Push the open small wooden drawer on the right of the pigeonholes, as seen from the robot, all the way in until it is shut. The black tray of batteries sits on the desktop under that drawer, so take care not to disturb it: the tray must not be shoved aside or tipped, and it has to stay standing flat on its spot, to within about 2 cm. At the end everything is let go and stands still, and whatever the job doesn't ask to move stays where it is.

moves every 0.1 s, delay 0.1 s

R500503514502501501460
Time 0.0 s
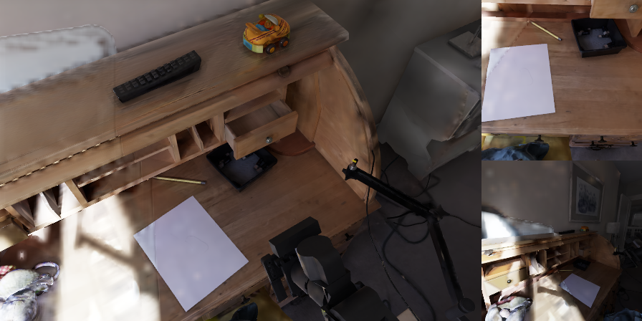C555 R526694317464567565587498549074

R501506529504502502460
R500509542506503503460
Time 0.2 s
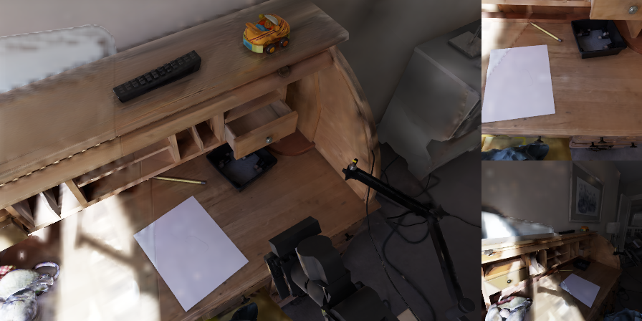C555 R526693318464565567587498549050

R499516549506502503461
R496520549505501502483
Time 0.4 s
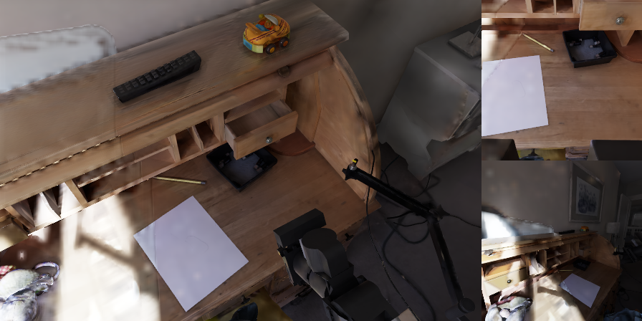C555 R527693325465561571589498545009

R494519537504499502500
R494520536504499501500
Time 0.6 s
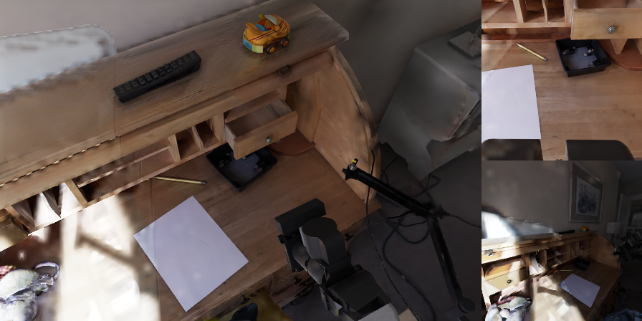C555 R527694334466557574590498543000

R494521539504499502500
R496524545504500502500
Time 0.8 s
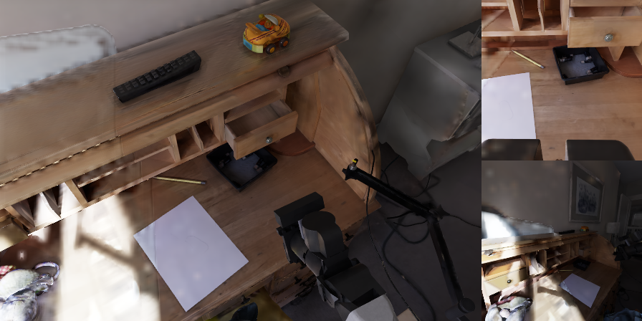C555 R526694337465555576591498542000

R497524536
R495520537503499501500
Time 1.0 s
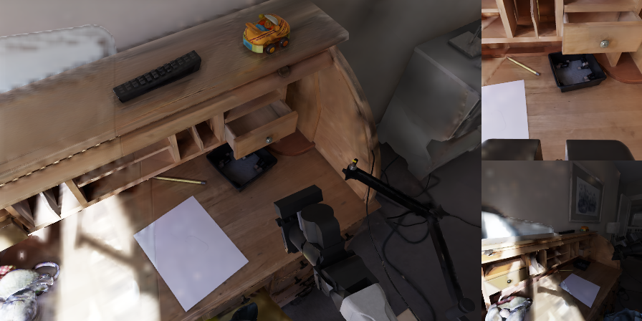C555 R526697344466553578591499541000

R493515539505499502500
R493514547507500503500
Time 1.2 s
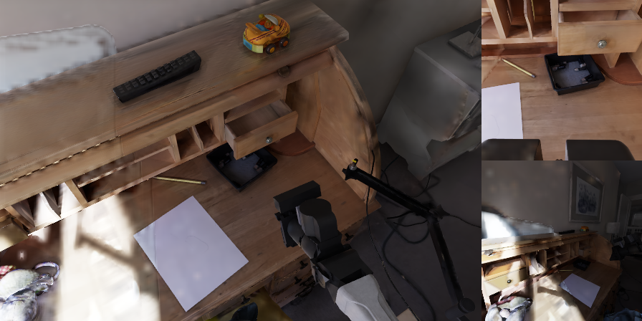C555 R526699349466552579592499540000

R495512540506500502500
R494510540506500503500
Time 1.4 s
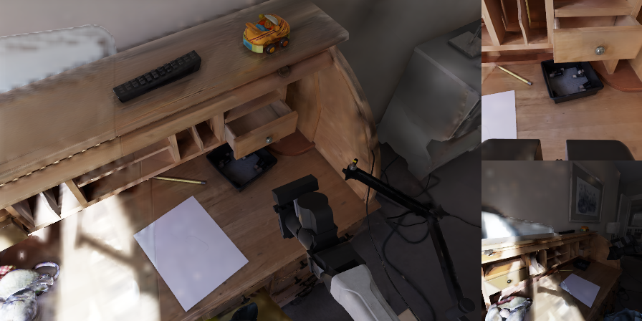C555 R526702357467548581592499538000

R492507542507500503500
R490508549508501504500
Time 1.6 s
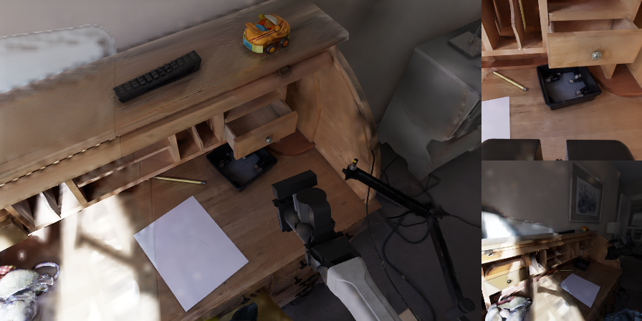C555 R525702362467545583593499538000

R493511539506501503500
R492514538505501503500
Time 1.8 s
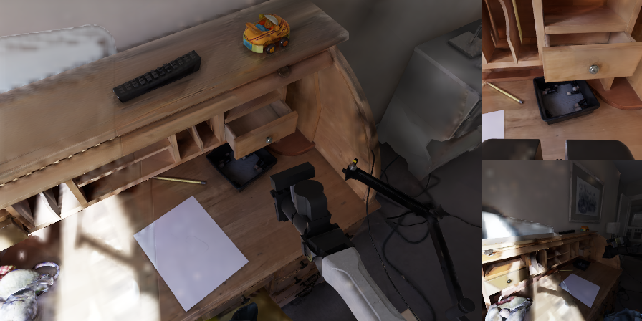C555 R524702369467540585593499537000

R492513540505502503500
R490511547506503504500
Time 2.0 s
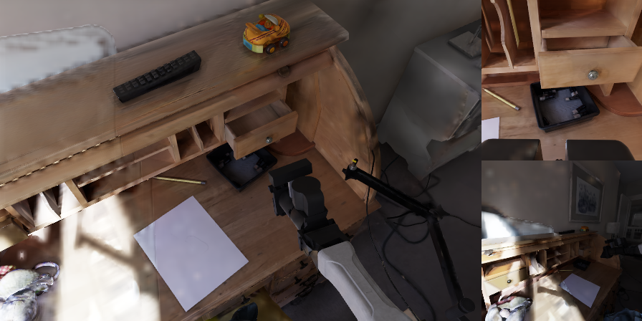C555 R523703372467539586593499537000

R493513539504503503500
R494514534503503503500
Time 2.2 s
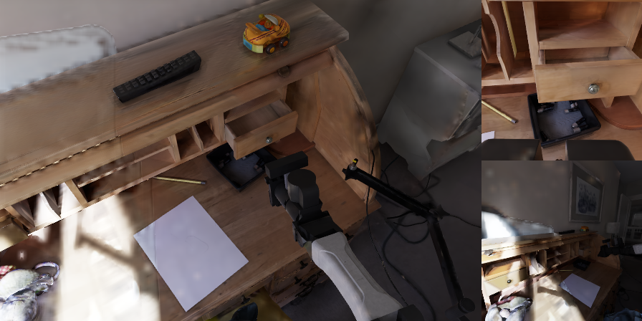C555 R520703381466533588593499536000

R494514529502503503500
R494513529502503502500
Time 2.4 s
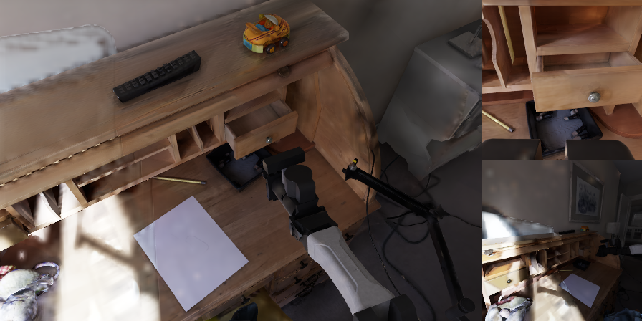C555 R519703384466532589593499536000

R495516525501504502500
R497518521500504501500
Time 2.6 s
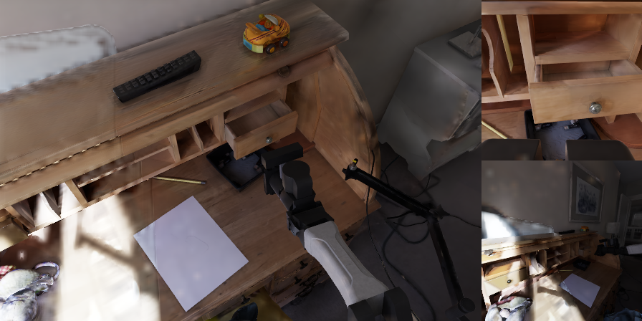C555 R518703388466528590593500536000

R499519515499503501500
R499519513499503500500
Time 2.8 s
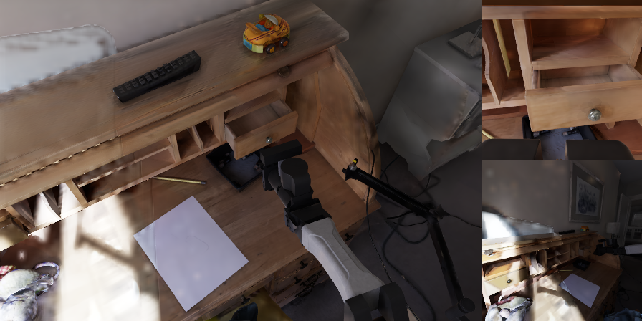C555 R517703391466526590594500535000

R498519512498503500500
R497519513498503500500
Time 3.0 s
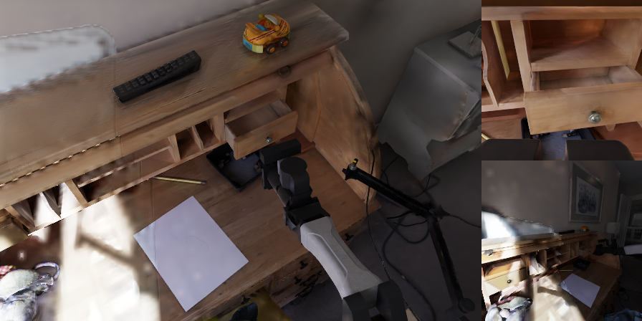C555 R517702392467526591594500534000

R497520513498503500500
R497521512498503500500
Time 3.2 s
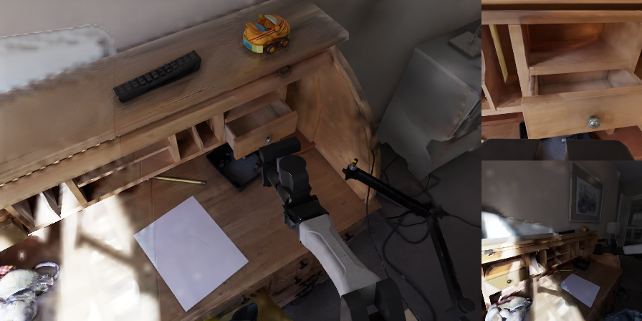C555 R517702394467524591594500534000

R498522511498503500500
R499522509497503500500
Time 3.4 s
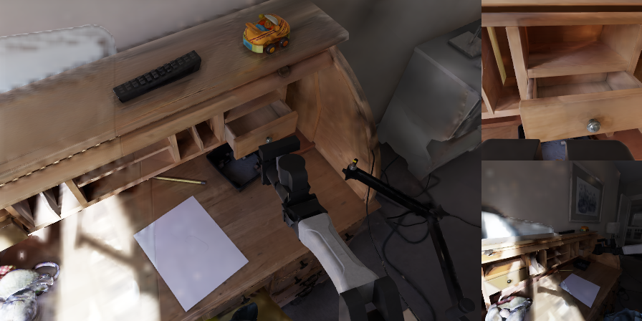C555 R516702395468524592594500533000

R499521506497502500500
R500521505497502500500
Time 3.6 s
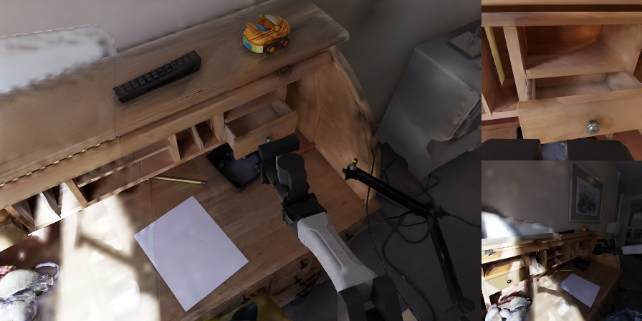C555 R516702396468523592594500533000

R500521504497502500500
R500521504496502499500
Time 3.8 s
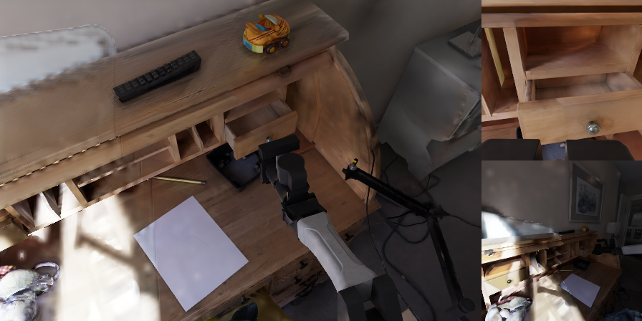C555 R516702396468523592595501533000

R500522504496502499500
R500521503496501499500
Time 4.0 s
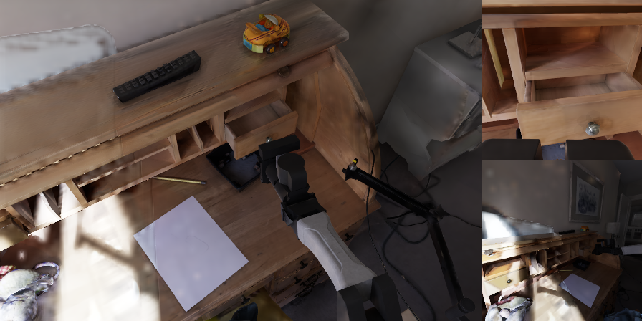C555 R516703396469523592595501532000

R500516501497501499500
R500507500
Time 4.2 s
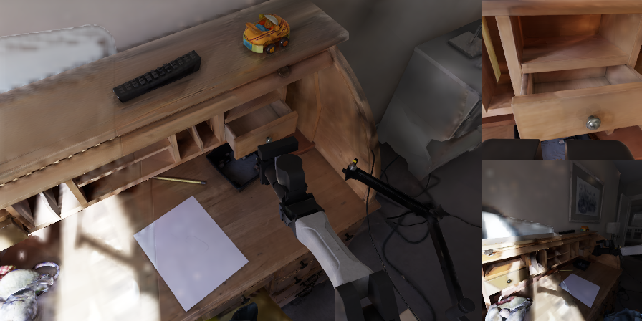C555 R516707397469526592595501531000

hold
hold
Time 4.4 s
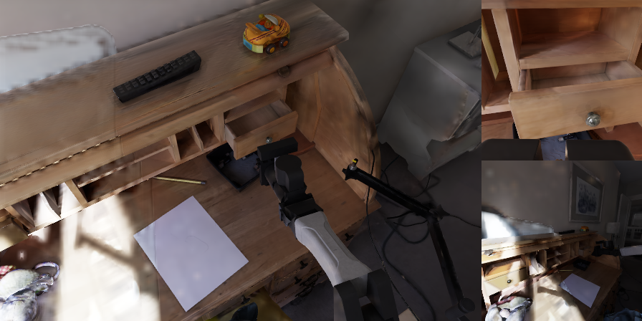C555 R517707397470526592595501531000

R499500498
R499500498
R499500498
R499500498
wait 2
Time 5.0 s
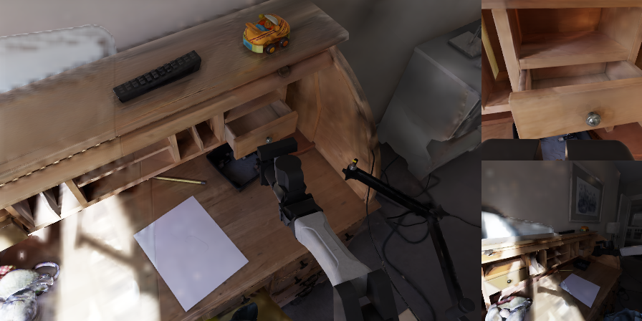C555 R516707397470526592595501531000

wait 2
R497500505
R494501510501499501500
R488500520503499501500
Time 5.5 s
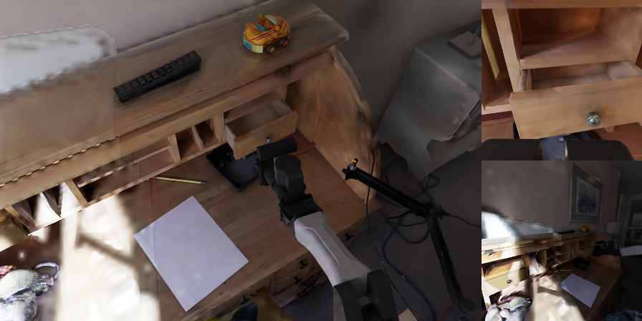C555 R516707397470525592595501531000

R483502528503499502500
R480504533504498502500
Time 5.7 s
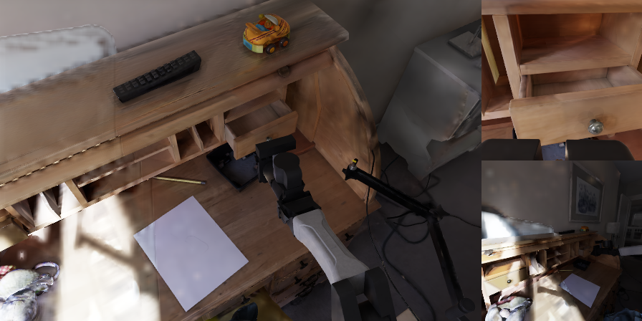C555 R514706402469523592595501531000

R480505532504498502500
R482504532505498502500
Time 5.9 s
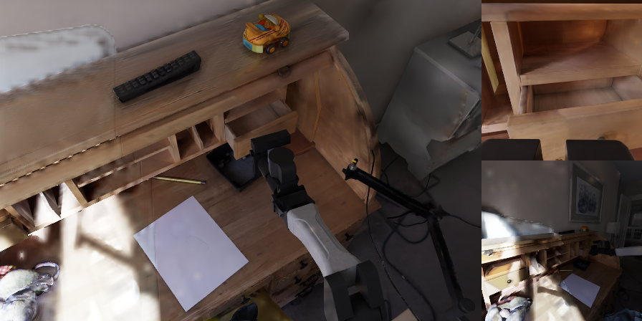C555 R511706407468519593595501532000

R485503530505498502500
R489503522503499501500
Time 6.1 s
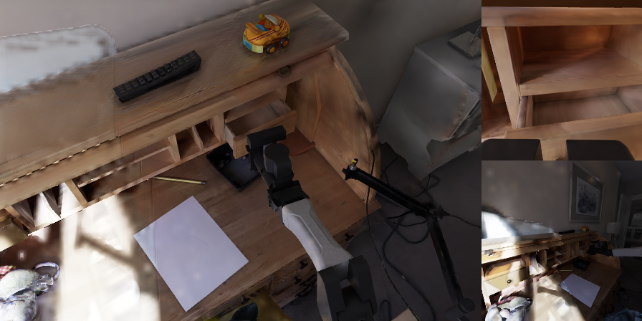C555 R508706412468515593594501533000

R491503518503499501500
R493502517503499501500
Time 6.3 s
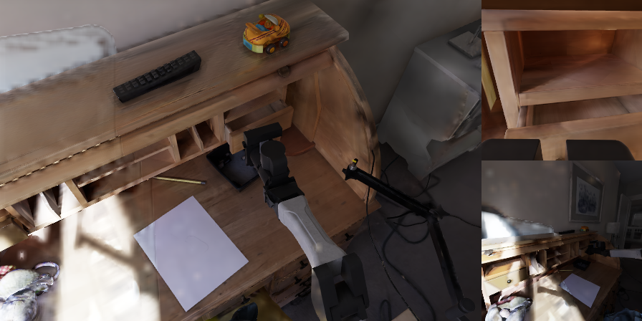C555 R507706414467513594594501533000

R495502515
R496502514503499501500
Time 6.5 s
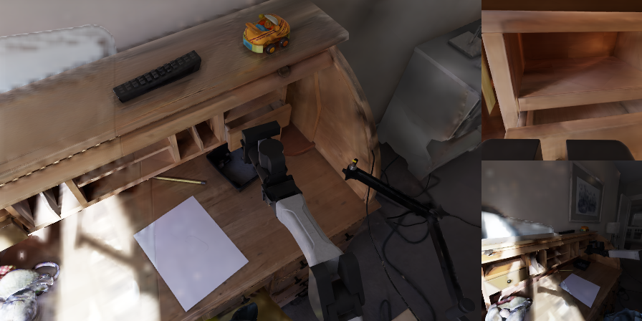C555 R505706417467511594594501533000

R497502512
R498501511502499501500
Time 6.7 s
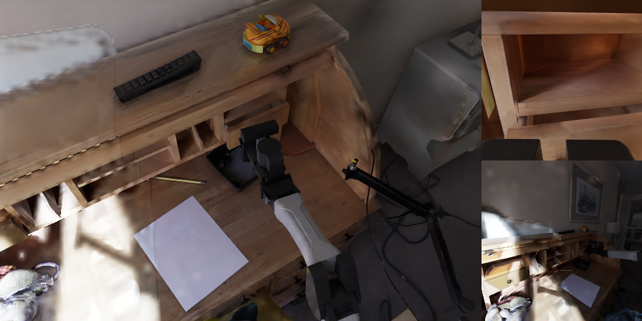C555 R504706419467509594594501533000

R498501511503499501500
R499501510503499501500
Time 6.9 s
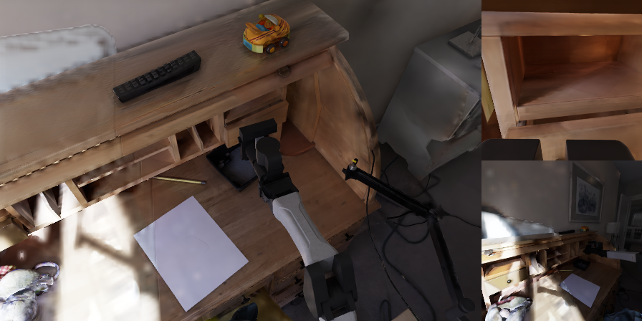C555 R503706420466508594594501534000

R500501508
R500501507
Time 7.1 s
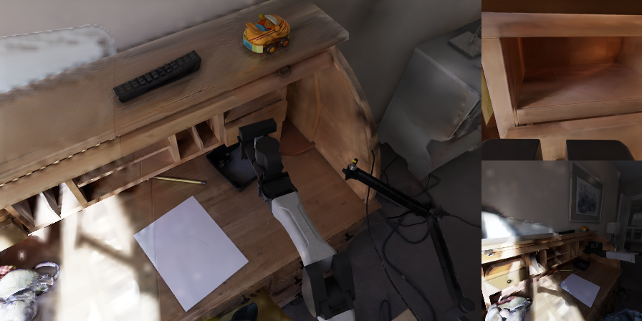C555 R503706421466506594594501534000

R500501507502499501500
R500501507
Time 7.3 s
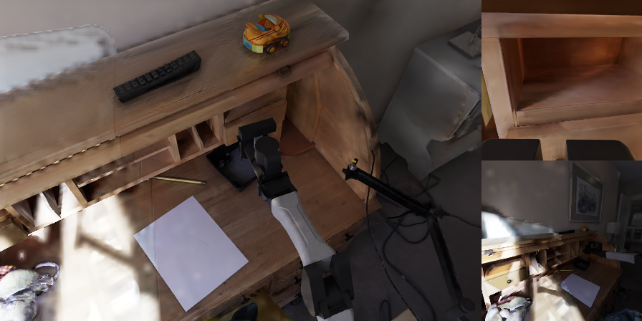C555 R502706422466506594594501534000

R500502506
R501502505
